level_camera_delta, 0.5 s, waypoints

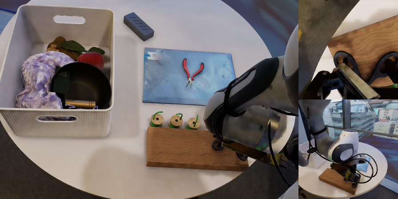R 340 802 391, 0 100 0, -94 0 35, 61. Camera 847, 10 83 55, 99 -13 0

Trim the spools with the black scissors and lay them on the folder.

R500496499500500501447
